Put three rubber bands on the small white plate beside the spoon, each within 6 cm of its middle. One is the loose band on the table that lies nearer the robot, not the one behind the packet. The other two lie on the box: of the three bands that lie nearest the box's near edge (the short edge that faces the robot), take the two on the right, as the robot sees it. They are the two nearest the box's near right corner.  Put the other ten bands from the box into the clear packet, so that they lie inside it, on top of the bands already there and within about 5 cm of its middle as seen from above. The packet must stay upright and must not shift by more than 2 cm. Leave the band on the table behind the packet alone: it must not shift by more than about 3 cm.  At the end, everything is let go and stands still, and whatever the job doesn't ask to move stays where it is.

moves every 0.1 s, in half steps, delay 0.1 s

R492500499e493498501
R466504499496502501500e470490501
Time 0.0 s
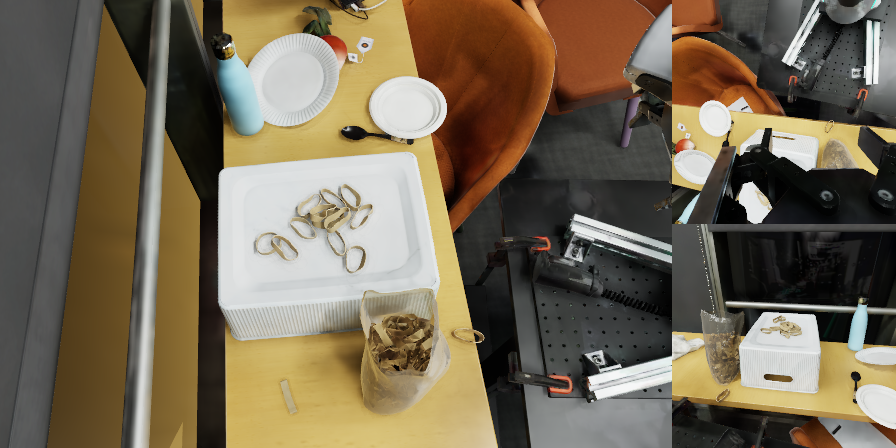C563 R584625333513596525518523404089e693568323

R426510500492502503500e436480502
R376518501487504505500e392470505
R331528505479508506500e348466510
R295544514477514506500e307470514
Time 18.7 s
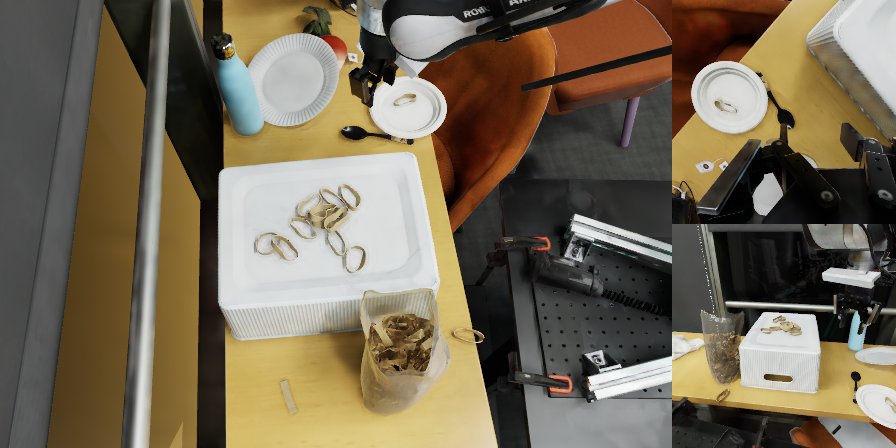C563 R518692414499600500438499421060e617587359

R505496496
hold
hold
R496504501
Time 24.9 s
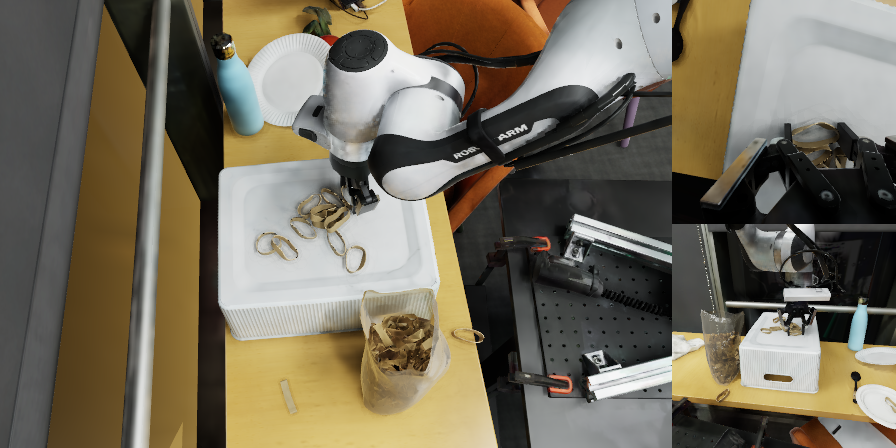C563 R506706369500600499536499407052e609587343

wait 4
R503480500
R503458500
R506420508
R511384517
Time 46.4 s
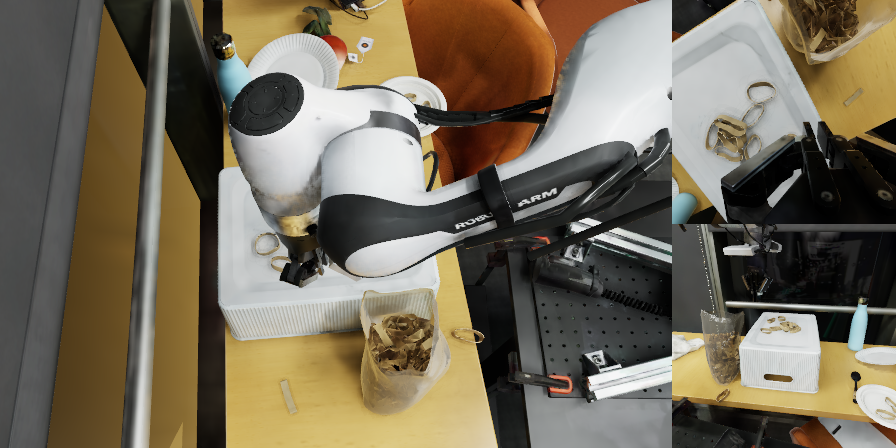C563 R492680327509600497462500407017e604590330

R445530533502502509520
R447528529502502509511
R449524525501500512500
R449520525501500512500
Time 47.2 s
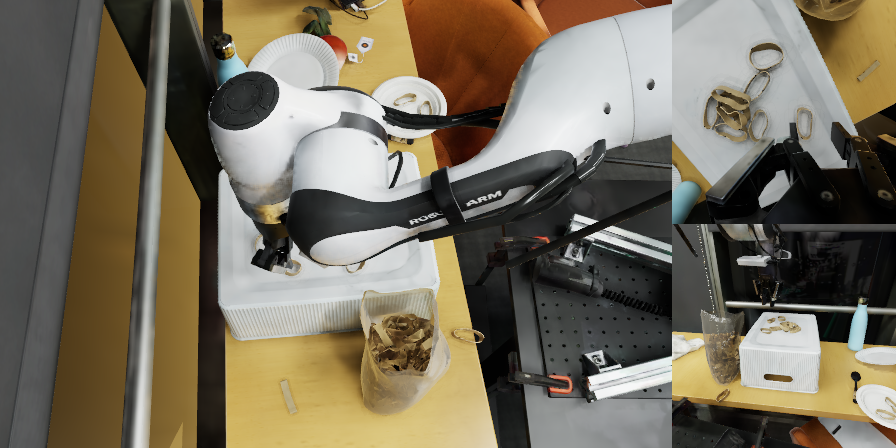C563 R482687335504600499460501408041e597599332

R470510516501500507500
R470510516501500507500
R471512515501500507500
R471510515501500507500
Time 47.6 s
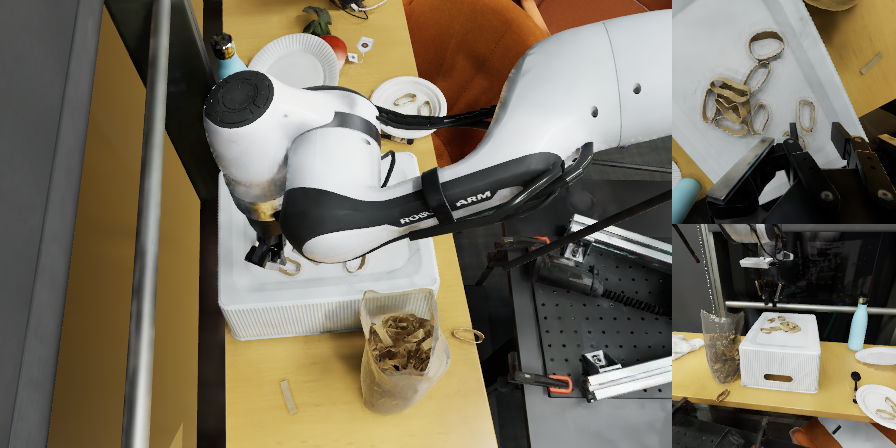C563 R480688336503600500459501409041e596601332

R474508513501498507500
R479506509501498507500
R482502506501498507500
R485502504
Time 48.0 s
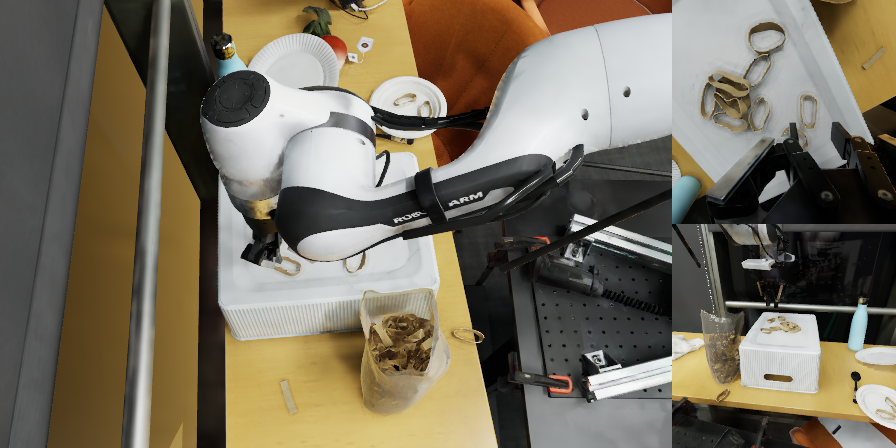C563 R478689338502600500459501409041e595603333

R487500505
R488500504
R491502505
R495502504
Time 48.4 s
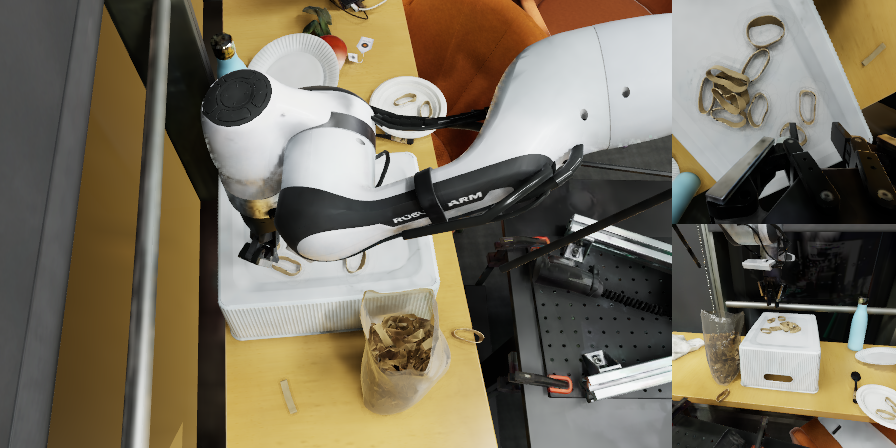C563 R477689338500600500459500409041e595603333

hold
hold
hold
hold
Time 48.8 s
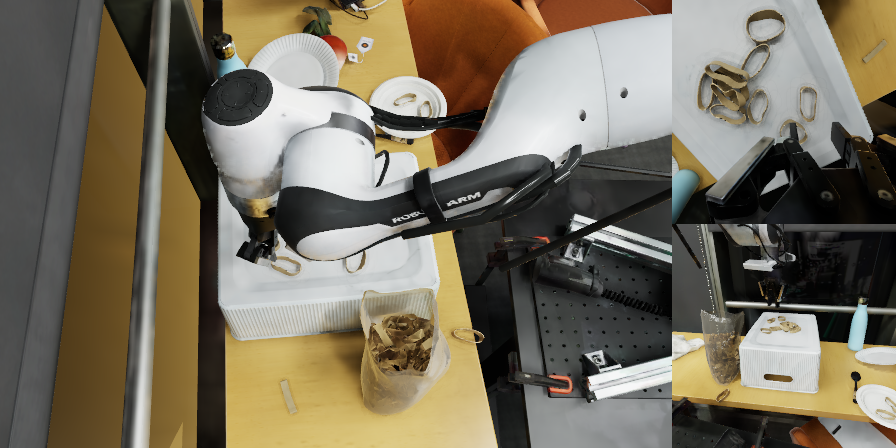C563 R476690338499600500460500409041e595603333

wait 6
R503520498499500498507
R502538496499500498507
R502556496500500500496
R499566496500500500491
R499566496500500500494
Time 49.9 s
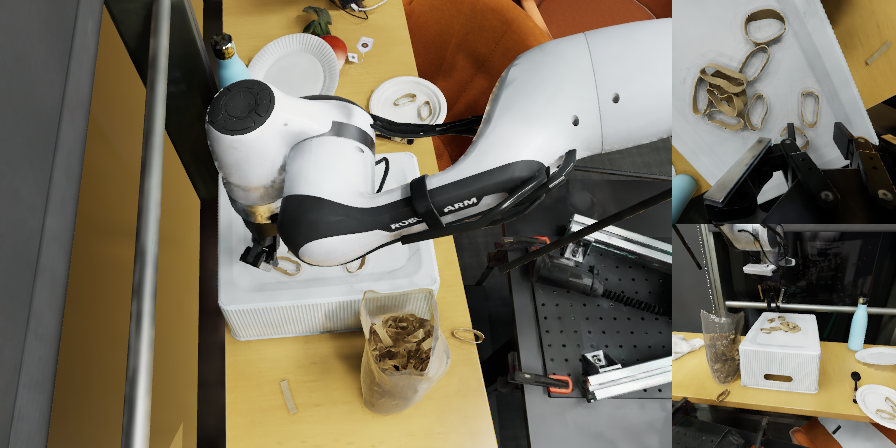C563 R477695338500600500460500408042e594604333

R499560496
R499548496
R498538497
R498526497
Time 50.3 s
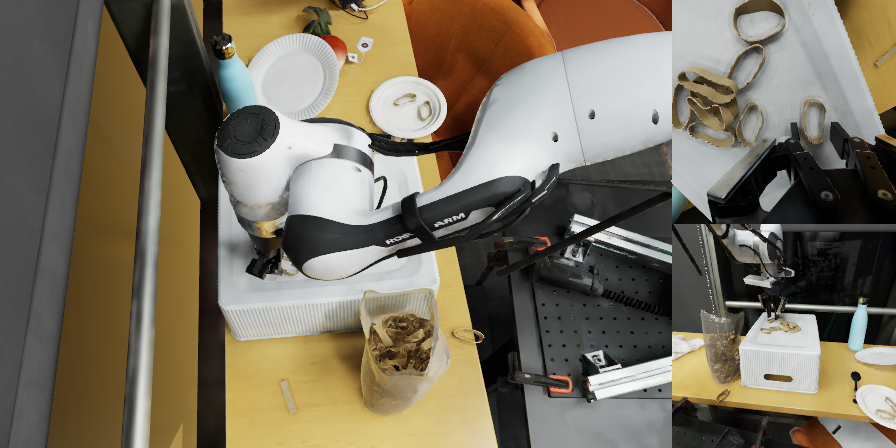C563 R477704338500600500460500408039e593607333

R498520497
R498512497
R498506497
R499500498
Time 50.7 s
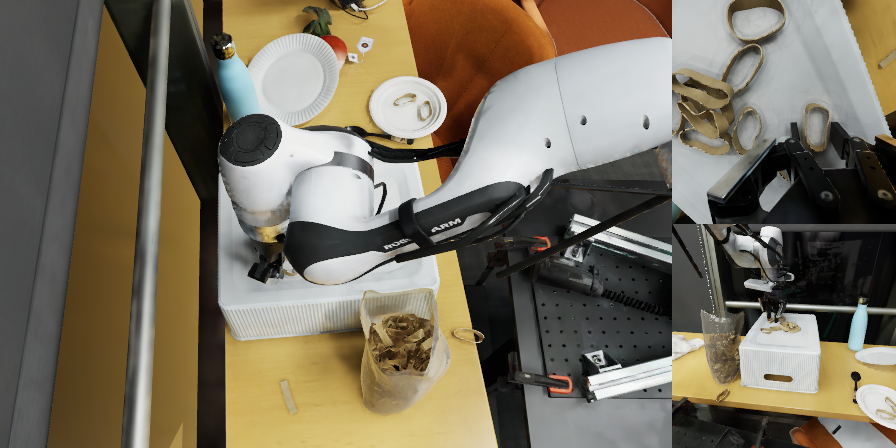C563 R477707338500600500460500408039e592608333

R502496499
R502496499500502500461
R502496499500502500461
R503496498500502500464
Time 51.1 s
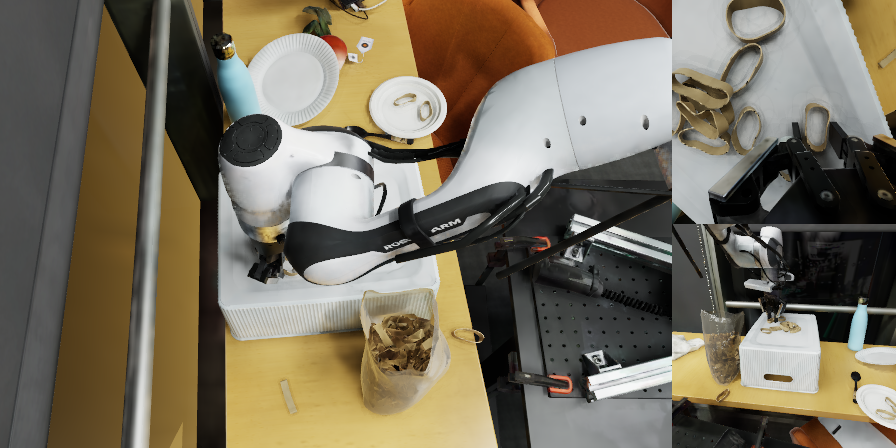C563 R477707338500600500460500408032e592608333

R503498498500502500474
R503498498500502500476
R503498498500502500476
R503498498500502500476
R503498498
R503498498
R503498498
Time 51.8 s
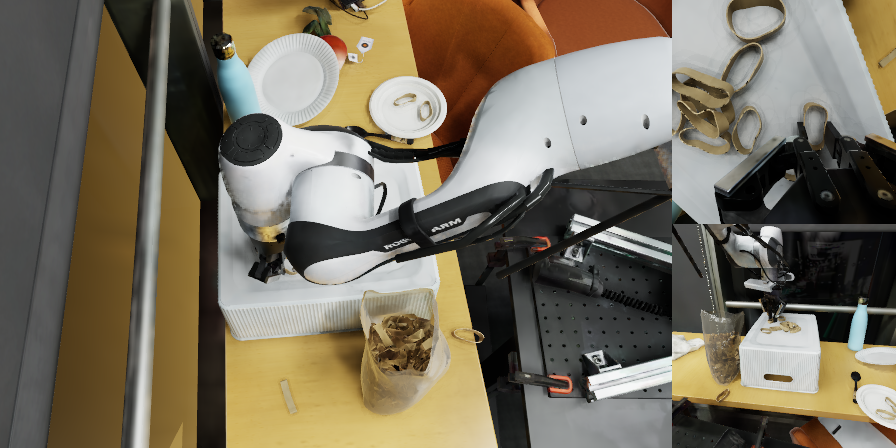C563 R477707338500600500460500408025e592608333

R503498498
R503482498
R503468498
R502442499
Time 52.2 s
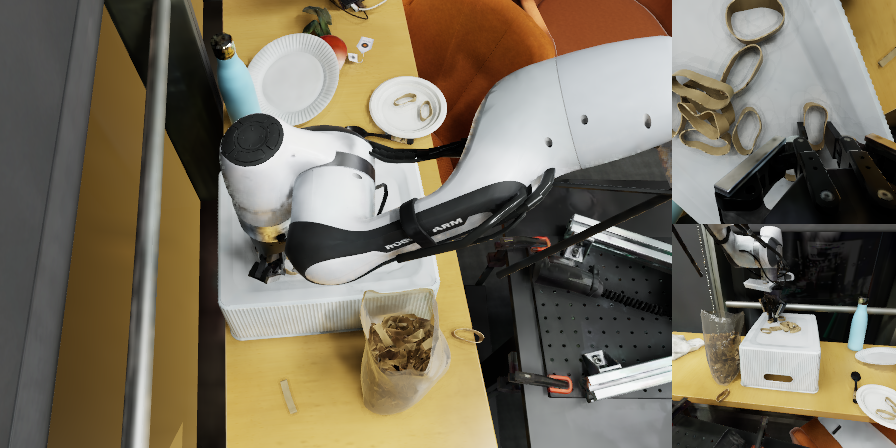C563 R477706338499600500459499409025e593607333

R503422498
R507436499
R509456498
R508480497
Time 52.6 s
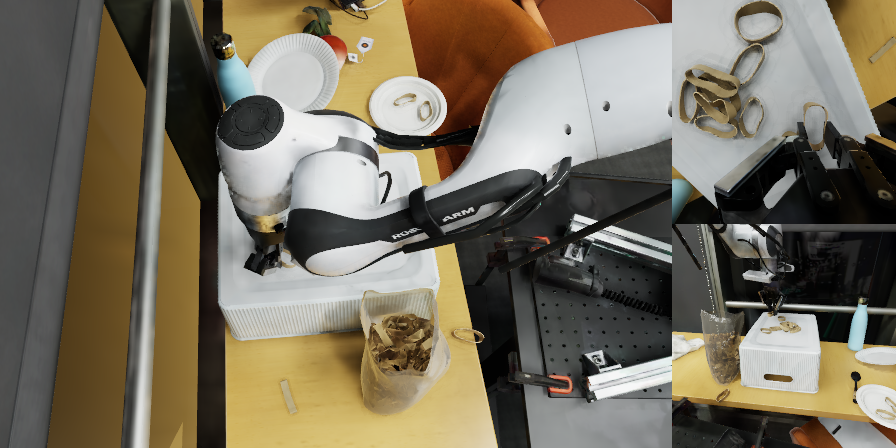C563 R476698338498600500459499409025e595604333

R506496498
R506500498501498494490
R506500498
hold
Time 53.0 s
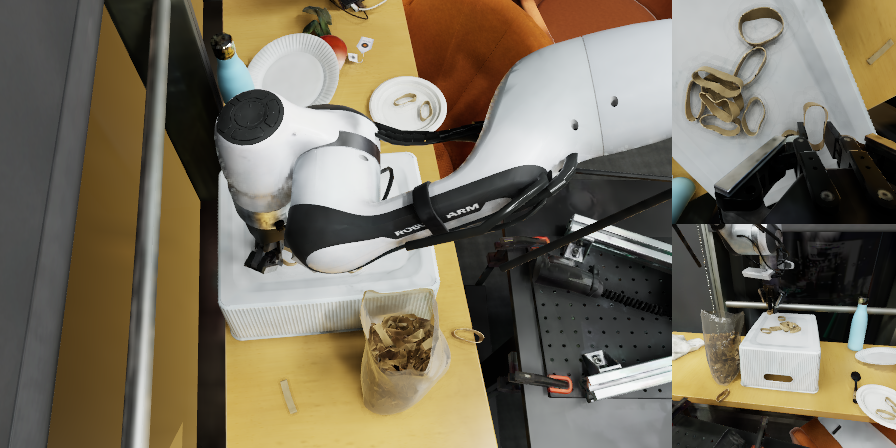C563 R477696337499600500459500409025e595603333

hold
R494496502
R492496503
R492500503
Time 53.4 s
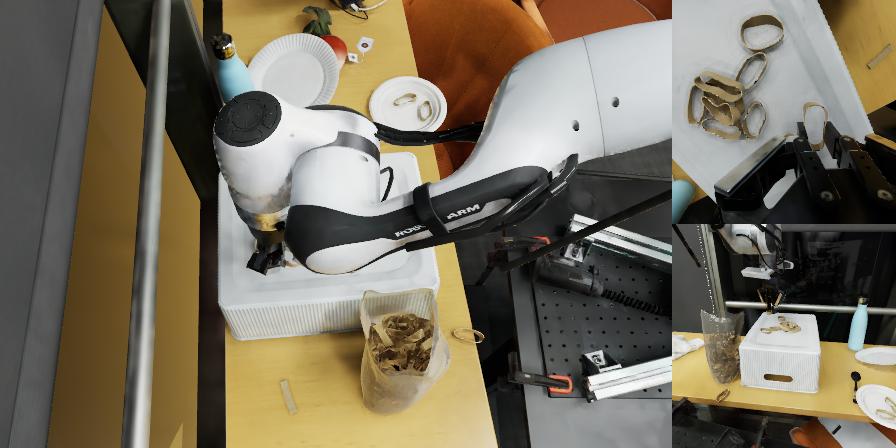C563 R478696337500600500459500409025e595603333

R492502503
R494506502
R495506504
R497506502
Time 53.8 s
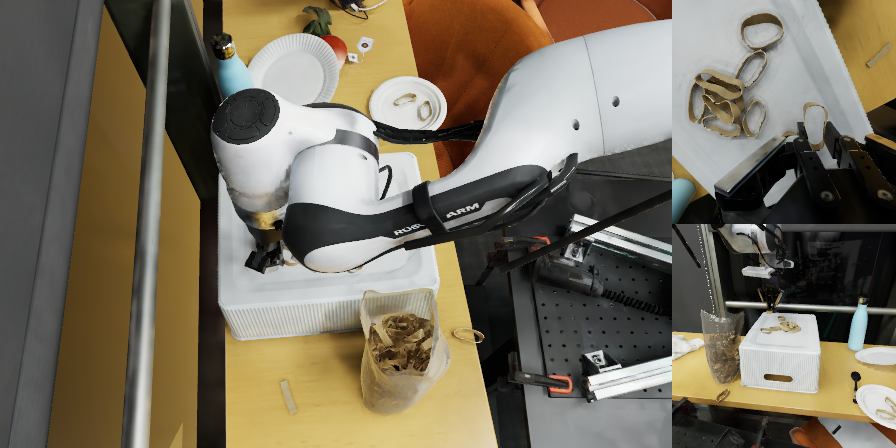C563 R478695337500600500459500409025e595603333

R497504502
hold
hold
hold
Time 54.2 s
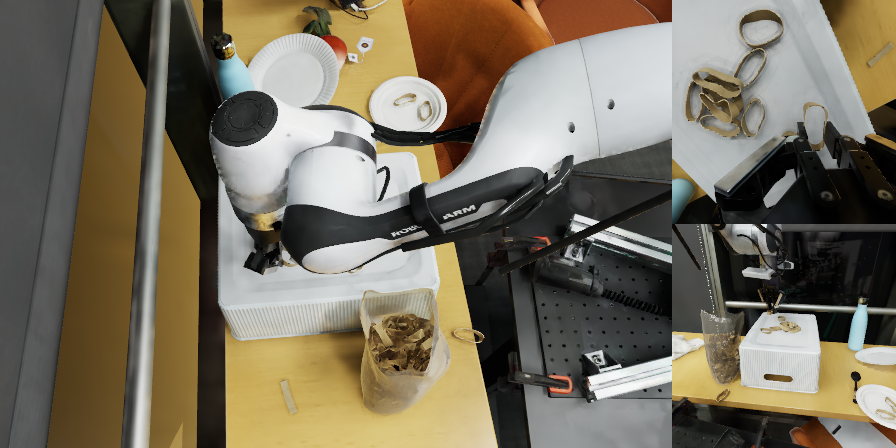C563 R477696337500600500460500409025e594604333

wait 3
R523482484500494500490
R544464468499486498490
R574438445499476498490
R604418429499470498490
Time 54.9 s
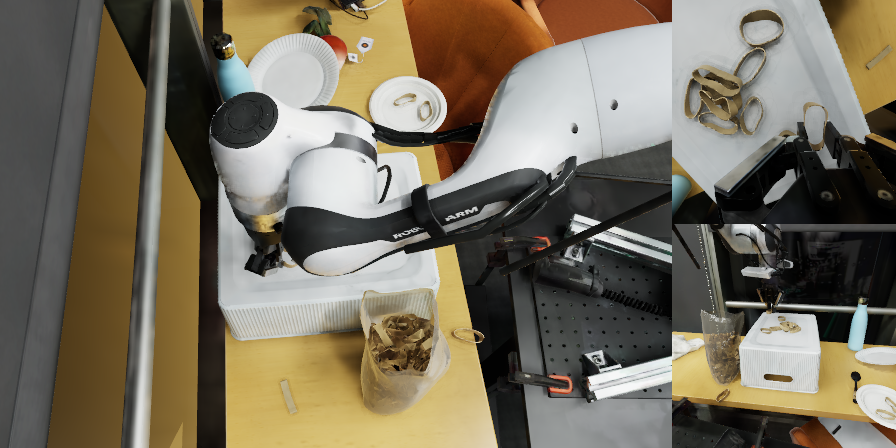C563 R478695336500600500464500407025e596602332

R614416428500470500490
R616424437500472500490
R609444448500476500490
R599462455501478502490
